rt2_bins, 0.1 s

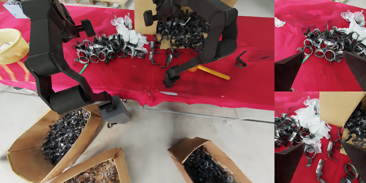R 335 -228 259, 72 -1 -70, -1 -100 1, 86. L 354 229 270, 75 -1 -66, -1 -100 0, 86. Camera -187 109 546, 37 -16 -92, -39 -92 0

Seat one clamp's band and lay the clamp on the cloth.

0 122 130 116 133 152 120 57 128 128 128 128 128 128 0
